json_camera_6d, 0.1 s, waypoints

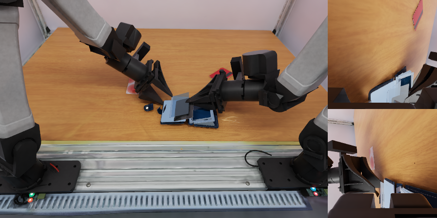R 74 -20 553, -82 -2 57, 38 72 57, 1. L 3 -33 587, 77 44 46, 63 -54 -55, 40. Camera 425, 2 -70 -71
{"right": {"position": [0.074, -0.020, 0.553], "rotation": [0.426, -0.689, 0.586, 0.382, 0.724, 0.574], "gripper": 0.001}, "left": {"position": [0.003, -0.033, 0.587], "rotation": [-0.004, -0.714, 0.700, 0.635, -0.543, -0.550], "gripper": 0.040}}

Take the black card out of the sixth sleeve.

{"right": {"position": [0.082, -0.027, 0.537], "rotation": [0.314, -0.720, 0.619, 0.347, 0.694, 0.631], "gripper": 0.000}, "left": {"position": [0.003, -0.030, 0.586], "rotation": [-0.003, -0.698, 0.716, 0.630, -0.557, -0.541], "gripper": 0.040}}
